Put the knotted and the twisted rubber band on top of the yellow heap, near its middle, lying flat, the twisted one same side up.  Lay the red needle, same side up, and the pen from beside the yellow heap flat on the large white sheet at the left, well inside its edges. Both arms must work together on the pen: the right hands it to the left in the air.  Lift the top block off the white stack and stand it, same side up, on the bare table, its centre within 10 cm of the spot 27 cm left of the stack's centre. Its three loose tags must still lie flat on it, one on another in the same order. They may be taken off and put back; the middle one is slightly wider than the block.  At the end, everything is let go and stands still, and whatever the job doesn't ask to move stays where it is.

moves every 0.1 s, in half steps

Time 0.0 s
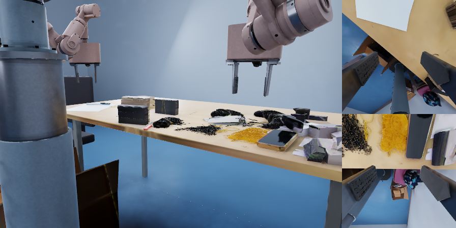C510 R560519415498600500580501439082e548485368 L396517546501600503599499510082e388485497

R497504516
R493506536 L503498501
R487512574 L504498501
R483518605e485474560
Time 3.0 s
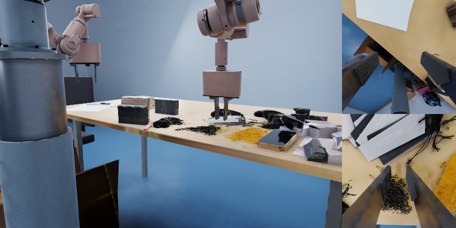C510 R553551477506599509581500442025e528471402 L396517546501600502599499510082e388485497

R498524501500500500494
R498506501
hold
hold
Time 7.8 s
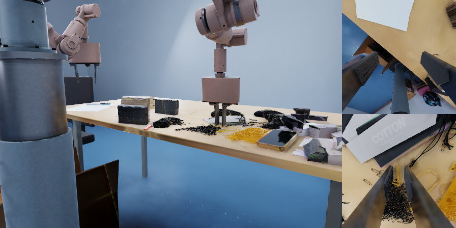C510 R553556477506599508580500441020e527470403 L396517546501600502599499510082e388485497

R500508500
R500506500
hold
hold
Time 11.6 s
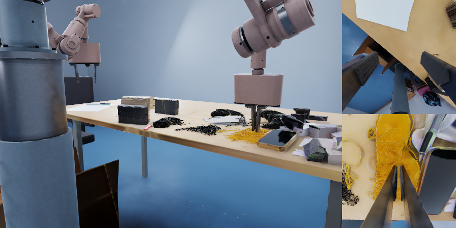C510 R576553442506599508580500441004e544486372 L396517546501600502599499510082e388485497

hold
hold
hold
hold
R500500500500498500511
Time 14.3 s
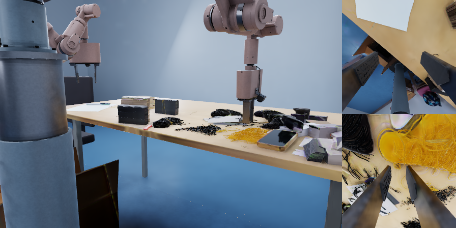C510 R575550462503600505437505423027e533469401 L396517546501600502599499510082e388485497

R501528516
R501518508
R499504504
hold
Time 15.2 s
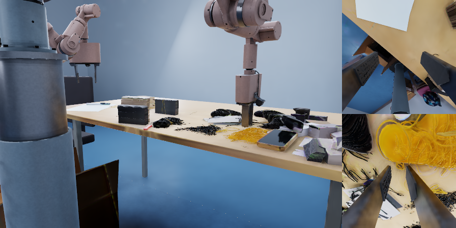C510 R575554464503600505436506423027e533466403 L396517546501600502599499510082e388485497

R496516501
R497514499
R499512498
R500510500
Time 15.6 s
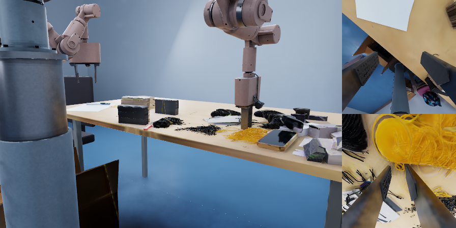C510 R575556464503600505436506423027e533466403 L396517546501600502599499510082e388485497

R500508500
R500506500
hold
hold
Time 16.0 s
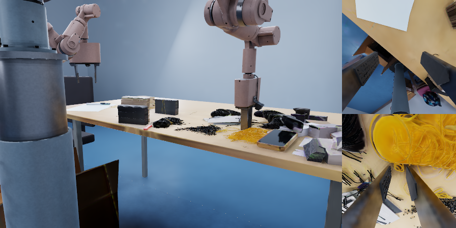C510 R575557464503600505436505423027e533466403 L396517546501600502599499510082e388485497

hold
hold
R502502499499500503500
R503502497497500503500
R504500499498500501495
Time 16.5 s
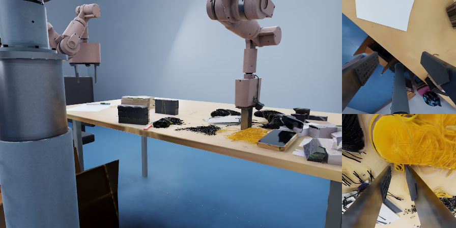C510 R575557464501600504436504423026e535462404 L396517546501600502599499510082e388485497

R500500500500500500495
R500500500500500500495
R500502500500500500495e503492503
R501500502500500500495
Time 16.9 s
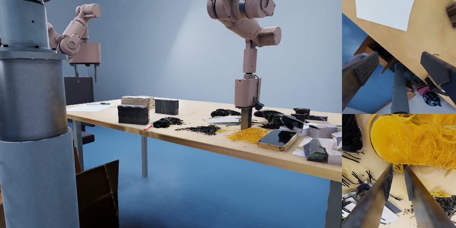C510 R575557464501600503436503424021e535461404 L396517546501600502599499510082e388485497

R503500501500500500495
R503500501499500498495
R503500501499500498495
R503500501502500499495
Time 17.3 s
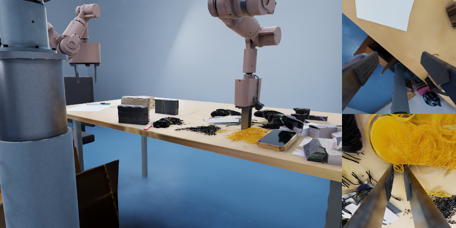C510 R575557464501600503435503424017e536460404 L396517546501600502599499510082e388485497

R503500501502498499495
R499504498500500500495
R500500500500500500508
hold
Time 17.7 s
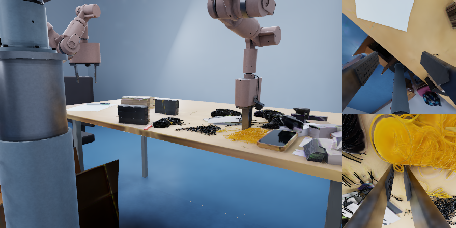C510 R575557464502600503436504423017e535461404 L396517546501600502599499510082e388485497

hold
hold
hold
hold
R494492502
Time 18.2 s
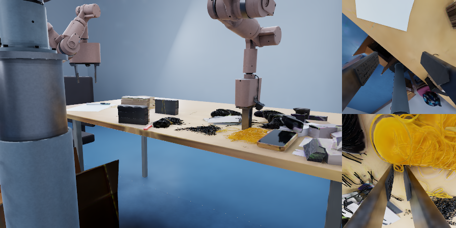C510 R575557464502600503436504423017e535462404 L396517546501600502599499510082e388485497

R487484505
R487464492
R488446479
R491466442500494500500
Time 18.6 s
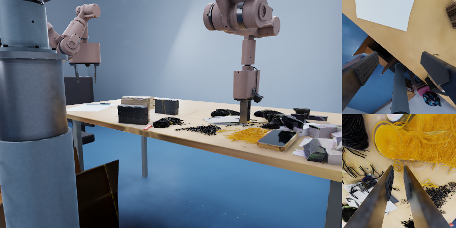C510 R573549461502600504437504423017e532470400 L396517546501600502599499510082e388485497

R495488411500488500500
R495518417498490501500
R499530443
R499530473
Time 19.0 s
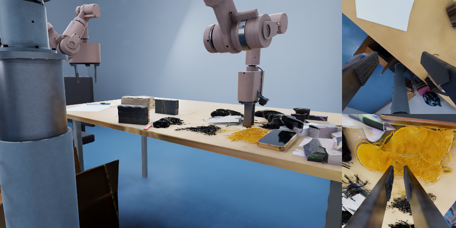C510 R572550449501600504441504419017e531483390 L396517546501600502599499510082e388485497

R501526489
R499514498
hold
hold
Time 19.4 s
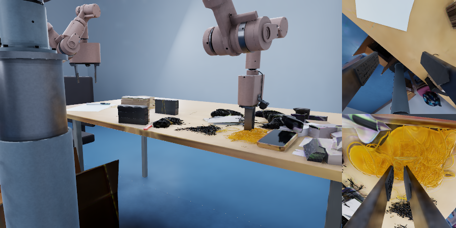C510 R572554447502600503441503419017e531485389 L396517546501600502599499510082e388485497

hold
R501498502500498500514
R500500500500498500508
hold
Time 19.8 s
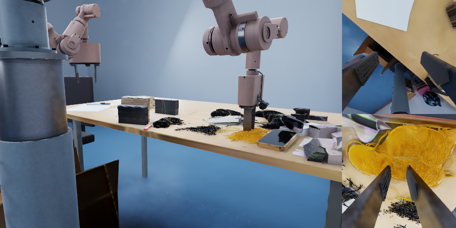C510 R572554447501600503442503419027e531485389 L396517546501600502599499510082e388485497

hold
hold
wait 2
R500484500
R500468500
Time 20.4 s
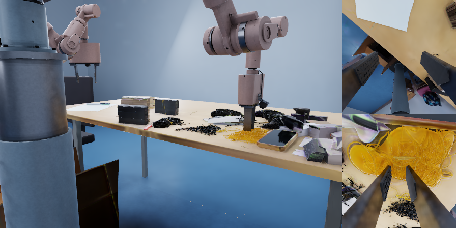C510 R572552447501600503442503419026e531484389 L396517546501600502599499510082e388485497

R510466505496490495500
R519472506495480491500
R532482512491460486500
R541492515485444482500
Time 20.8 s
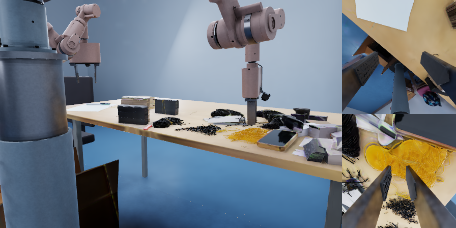C510 R576548449508600499462502408026e534480391 L396517546501600502599499510082e388485497

R549494519484438478495
R551494520484436478495
R551494519484436478500
R551494519484438478500
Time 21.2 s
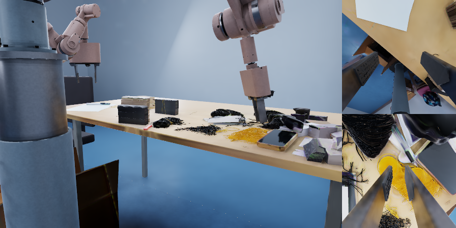C510 R586547453525597496509493401022e537475393 L396517546501600502599499510082e388485497

R551496519484438478495
R551496519484436478500
R545496514487440479500
R539498510487446481500
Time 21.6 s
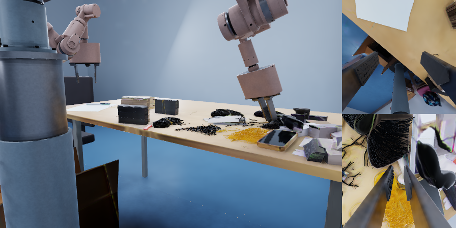C510 R595546456539592499546480413018e539475390 L396517546501600502599499510082e388485497

R536508494492468488500
R533516480496488495500
R523520480
R512522485
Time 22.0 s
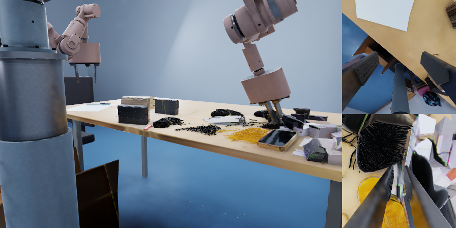C510 R602549454544590502557474422018e542477386 L396517546501600502599499510082e388485497

R504514494
R501506497
hold
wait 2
R502504499
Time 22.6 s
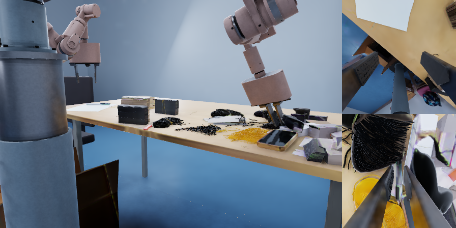C510 R602550453544590502557473422018e542478385 L396517546501600502599499510082e388485497

R503508497
R503512497
R502516495
R500518494
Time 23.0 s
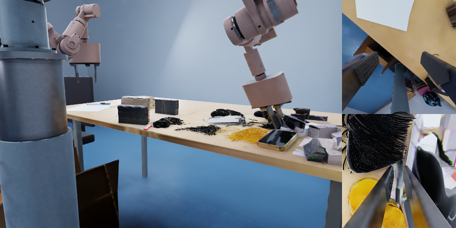C510 R603552453544590502557474422017e542478385 L396517546501600502599499510082e388485497

R501512496
R503510497
R503510497
R502506499
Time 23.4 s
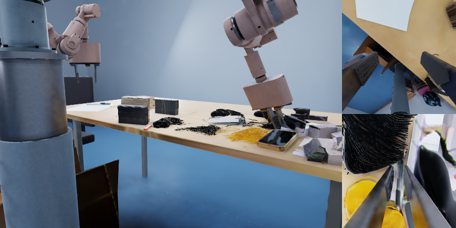C510 R603554453544590503557474422017e542479384 L396517546501600502599499510082e388485497

R499502498
hold
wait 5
R499502498500500500495
R499502498500500500495
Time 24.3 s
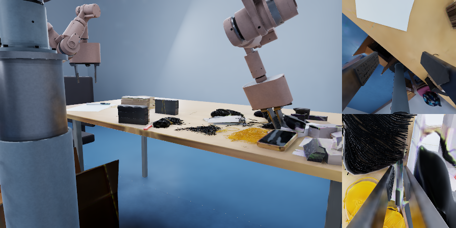C510 R603554453545589503557474422015e541479384 L396517546501600502599499510082e388485497

R500502500500500500493
R500502500500500500494
R499500498500500500495
R497500499500500500495
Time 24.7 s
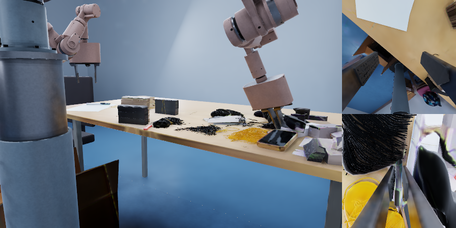C510 R604554453545589503557474422012e541479384 L396517546501600502599499510082e388485497

R497502499500500500495
R499502498498500501506
R498500501
hold
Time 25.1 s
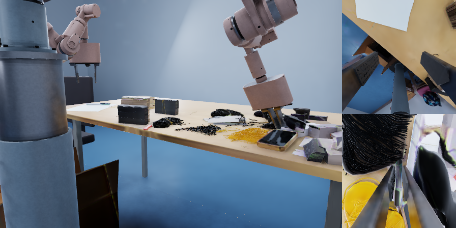C510 R604554452545589503557474422012e541478385 L396517546501600502599499510082e388485497

hold
hold
R496488501 L508498499501502497500
R494476506 L516496497501504496500
R488460519 L538492493501510489495
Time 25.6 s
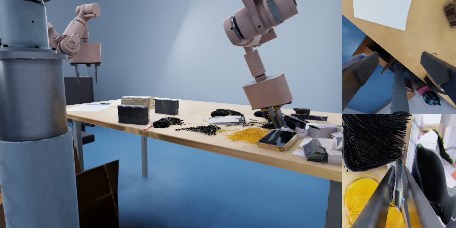C510 R602552452544590501557473422012e541478385 L398517546503600503600497508081e389484497

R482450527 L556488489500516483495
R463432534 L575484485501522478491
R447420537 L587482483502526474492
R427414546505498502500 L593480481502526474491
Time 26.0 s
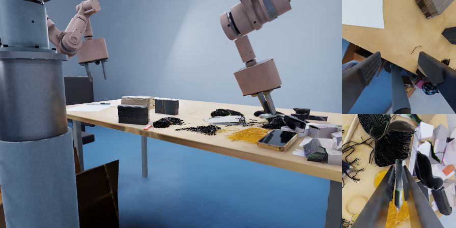C510 R593538459543590501557474423012e540475390 L414513543519598502598481492070e393483494

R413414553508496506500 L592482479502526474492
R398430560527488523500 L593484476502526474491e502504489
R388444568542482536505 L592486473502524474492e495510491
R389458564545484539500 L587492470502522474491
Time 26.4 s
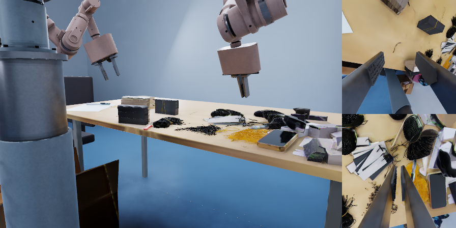C510 R575526470529593520566496425007e539476390 L431510539536593499591465476060e395482492

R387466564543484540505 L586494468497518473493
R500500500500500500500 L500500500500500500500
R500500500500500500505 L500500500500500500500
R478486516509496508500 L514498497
